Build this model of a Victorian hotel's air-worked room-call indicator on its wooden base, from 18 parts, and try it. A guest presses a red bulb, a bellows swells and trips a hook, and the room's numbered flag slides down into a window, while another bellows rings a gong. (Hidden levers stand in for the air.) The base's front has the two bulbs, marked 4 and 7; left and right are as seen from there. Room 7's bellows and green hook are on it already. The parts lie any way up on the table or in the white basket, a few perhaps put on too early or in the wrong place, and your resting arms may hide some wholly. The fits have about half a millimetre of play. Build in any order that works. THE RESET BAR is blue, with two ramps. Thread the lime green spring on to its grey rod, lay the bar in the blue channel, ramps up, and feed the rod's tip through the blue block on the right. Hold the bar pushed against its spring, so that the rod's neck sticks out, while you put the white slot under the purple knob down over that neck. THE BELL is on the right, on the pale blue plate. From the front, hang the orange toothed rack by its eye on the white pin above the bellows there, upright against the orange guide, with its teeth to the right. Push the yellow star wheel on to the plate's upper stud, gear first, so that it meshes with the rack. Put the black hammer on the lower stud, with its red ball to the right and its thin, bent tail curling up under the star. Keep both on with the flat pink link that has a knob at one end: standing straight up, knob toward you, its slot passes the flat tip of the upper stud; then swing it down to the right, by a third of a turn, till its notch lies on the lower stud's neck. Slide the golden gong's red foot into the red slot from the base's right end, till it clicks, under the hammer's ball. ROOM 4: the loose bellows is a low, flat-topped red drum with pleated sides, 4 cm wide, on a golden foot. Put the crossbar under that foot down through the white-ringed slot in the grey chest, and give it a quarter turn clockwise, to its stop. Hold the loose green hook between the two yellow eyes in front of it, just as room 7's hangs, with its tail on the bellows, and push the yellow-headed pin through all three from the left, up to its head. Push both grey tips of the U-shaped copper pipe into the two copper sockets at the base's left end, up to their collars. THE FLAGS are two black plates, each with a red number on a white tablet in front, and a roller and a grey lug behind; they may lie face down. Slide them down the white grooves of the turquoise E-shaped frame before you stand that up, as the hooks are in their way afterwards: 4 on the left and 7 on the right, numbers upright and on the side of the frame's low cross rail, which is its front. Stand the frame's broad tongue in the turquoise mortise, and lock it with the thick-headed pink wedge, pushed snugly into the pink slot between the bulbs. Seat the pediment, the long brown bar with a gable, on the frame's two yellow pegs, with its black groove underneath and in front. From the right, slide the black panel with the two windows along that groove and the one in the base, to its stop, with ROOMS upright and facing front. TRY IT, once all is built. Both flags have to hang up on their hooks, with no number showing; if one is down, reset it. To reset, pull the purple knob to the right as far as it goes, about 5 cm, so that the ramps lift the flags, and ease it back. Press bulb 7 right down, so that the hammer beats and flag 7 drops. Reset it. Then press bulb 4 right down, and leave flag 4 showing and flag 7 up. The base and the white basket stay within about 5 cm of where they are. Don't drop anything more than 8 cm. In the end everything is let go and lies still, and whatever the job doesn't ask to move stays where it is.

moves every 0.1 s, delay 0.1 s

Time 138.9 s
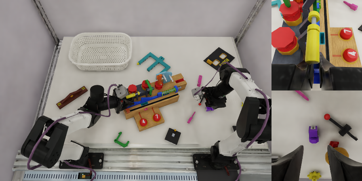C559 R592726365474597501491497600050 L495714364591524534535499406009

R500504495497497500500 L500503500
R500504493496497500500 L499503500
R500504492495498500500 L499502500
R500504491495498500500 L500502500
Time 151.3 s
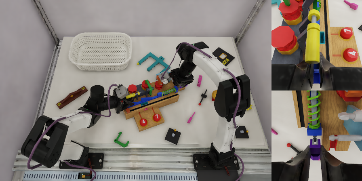C559 R554716387477597492465499594020 L495715364591524534535499406009

R498505498
R498504498
R498504497
R498504497
R498504497
R498504497
R498504497
R499504498
R499504497
R498504498
R498504497
R498504497
R498504497
R498504497
R498504496
R498504495
R499504494
R499504494
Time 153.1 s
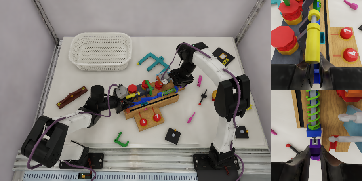C559 R554716387477597493465499594020 L495715364591524534535499406009

R499504494
R499504494
R499504494
R500504494
R500504494
R500504494
R499504494
R499504494
R499504494
R499504494
R499504494
R500504494
R500504493
R500504492
R499504491
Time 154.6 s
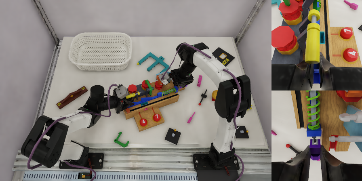C559 R554716387476597494465498594020 L495715364591524534535499406009

R500504491
R500504491
R500504491
R500504491
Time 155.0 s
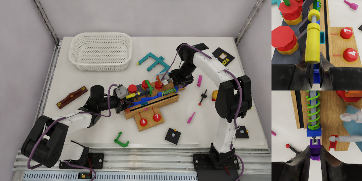C559 R554716387476597494465497594020 L495715364591524534535499406009

R500504491
R500504491
R500504491
R500504491
R500504491
R500504491
R500504491
R500504491
R500504490
R500505489
R500505488
R500504488497500499490
R499504488497500499490
R499504489497500499490
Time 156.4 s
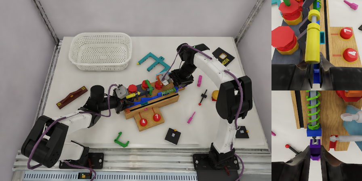C559 R554716387476597495465496594020 L495715364591524534535499406009

R499505489497500499490
R500505489496500499490
R500505489496500499490
R499505489496500499490
R499505489496500499490
R499504489496500499490
R499505489496500499490
R499505489496500499490
R499505489496500499490
R499504489496500499490
R499505488496500499490
R499505487496500499490
R500505486496500499490
R500505486496500499490
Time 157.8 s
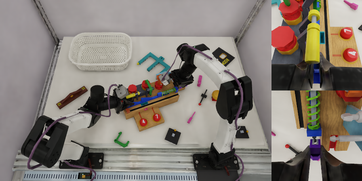C559 R554716387476597496465495594020 L495715364591524534535499406009

R500504486496500499490
R499505485496500499490
R500505485496500499490
R499505485495500499490
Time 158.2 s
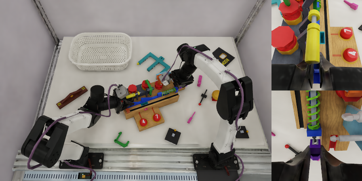C559 R554716387475597497465494594020 L495715364591524534535499406009

R499504485495500498490
R499505485495500498490
R500505485495500498490
R500505485495500498490
R500505485495500498490
R500505486495500498490
R499504486495500498490
R500505485495500498490
R501501488494500498490
R503498491494500498490
R502496496495500499490
R500493503497500499490
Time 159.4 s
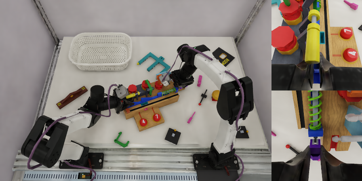C559 R555716386476597495465496594020 L495715364591524534535499406009

R499493501
R500494500
R500493499
R500493499
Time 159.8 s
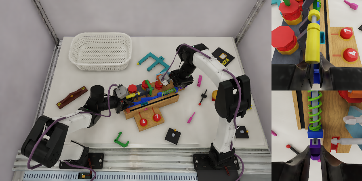C559 R554717386477597493465499594020 L495715364591524534535499406009

R500493499
R500493499
R500492499
R500492499
R500493499
R500493500
R500493500
R500493500
R500495500
R499497501
R499497502
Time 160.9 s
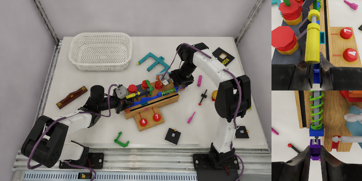C559 R555716385477597491465500594020 L495715364591524534535499406009

R498497503
R499497503
R499497503
R499498502
R499498502
R499498502
R499499502
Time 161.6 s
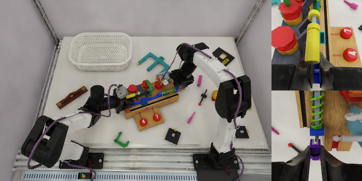C559 R555715386477597492465499594020 L495715364591524534535499406009

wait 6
R498501500
R497501501499499500490
R497501501
R497502500
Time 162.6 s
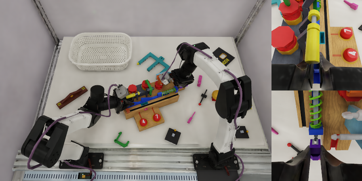C559 R554714387476597494465497594020 L495715364591524534535499406009

R498505499
R499507498
R499508498
R499509498
R499511498
R499512498
R499513497
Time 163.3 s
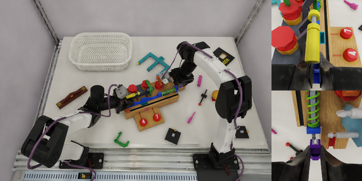C559 R554714387476597495465496593020 L495715364591524534535499406009

R500514495497499499490
R500514495496500499490
R501514494496500499490
R501514492495500499490
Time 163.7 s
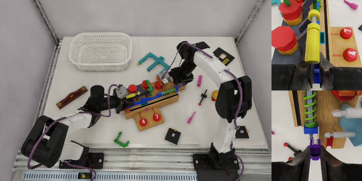C559 R554714388475597496465495593020 L495715364591524534535499406009

R501514492495500499490
R501514491495499499490
R501513492495500499490
R500510495496500499490
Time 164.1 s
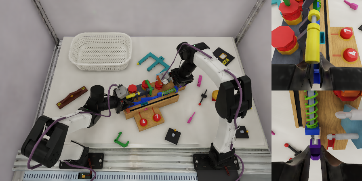C559 R554716387476597494465497593020 L495715364591524534535499406009

R499507498
R499506498
R500504499
R500503499
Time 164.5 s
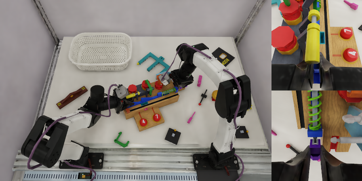C559 R554717386477597493465499593020 L495715364591524534535499406009

hold
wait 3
R499501500
R499504500
R500506500
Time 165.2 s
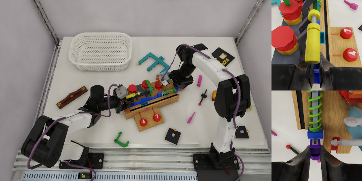C559 R554718386477597492465499593020 L495715364591524534535499406009

R500507500
R500507500501499500490
R499507501
R499505501
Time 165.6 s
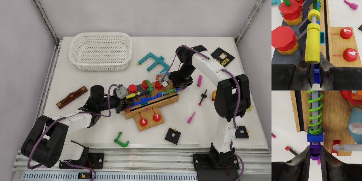C559 R554720386477597492465499593020 L495715364591524534535499406009

R500500500
hold
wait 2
L500500500501501500514
L500500500501501500512
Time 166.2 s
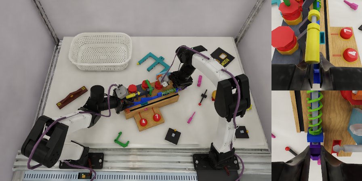C559 R554720386477597492465499593020 L495715364591524534535499406010

L500500500500501500510
hold
hold
hold
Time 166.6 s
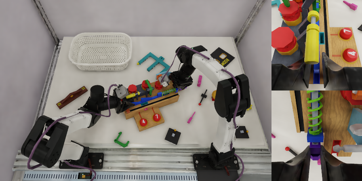C559 R554720386477597492465499593020 L496714364591524533534499406021

L499502500
L499502500
R500500500500500500490 L494502497499500501500
L489502493498501501500
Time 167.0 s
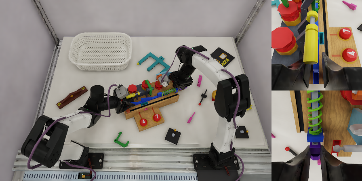C559 R554720386477597492465499593020 L496714363592524532533499406021

R497500499 L480501488497501501500
R494500498 L473499483497501501500
R492500497 L473497484498500501500
R489500496 L475500485498499501500
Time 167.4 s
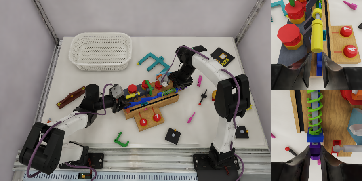C559 R554720386477597492464499593020 L489710363591522534535502406021

R491500497 L484508487496499502500
R495500498 L491513489494500502500
R497500499 L497516488493501502500
R497500499 L497516489494501501500
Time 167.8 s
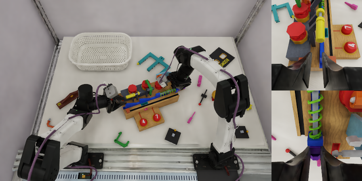C559 R552720386476597492464499593020 L486709363591522535536503407021

R497500499 L498514490495500501500
R497500499 L498513491495500501500
R497500499 L498511493496500501500
R497500499 L499505496
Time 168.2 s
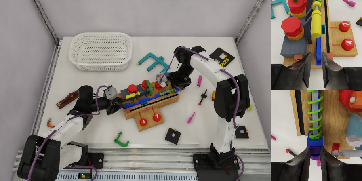C559 R552720386476597492464499593020 L486711361591524534535500406021

R497500499 L499502498
R497500499
R497500499
R497500499
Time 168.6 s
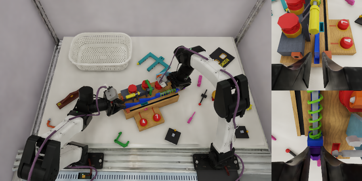C559 R552720386476597492464499593020 L485712360591524534535499406021

R497500499
R497500499
R497500499500500499525 L492506493494500502500
R497500499500500499525 L484513485487500505500
R497500499500500499522 L481513480481496507500
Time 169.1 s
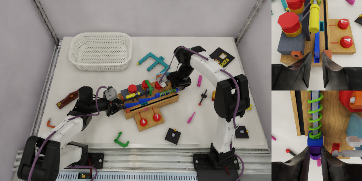C559 R552720385477597492464499593042 L483714359590527534536496407021

R497500499 L483508478477493509500
R500499499 L491503475474491511500
R503497500 L494503474472489513500
R505494501 L498509467468486517506
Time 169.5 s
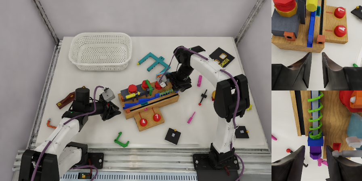C559 R552720385477597492465499594044 L480715352586540532542482411021

R507492501 L498513462465483520506
R512487502499499500500 L494512461466479524508
R516482501498498500500 L489509462469475527500
R523472504498499501500 L482506464475471531508
